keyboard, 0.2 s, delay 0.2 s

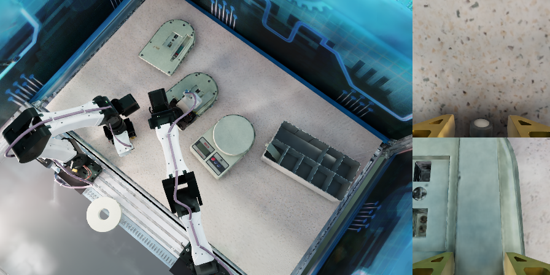R -57 1229 378, 49 76 42, 67 -2 -75, 28. L -301 1264 277, 10 97 -23, -92 0 -39, 32. Camera 1281, 0 98 22, 100 0 0

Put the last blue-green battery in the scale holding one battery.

R> x4 L> x28
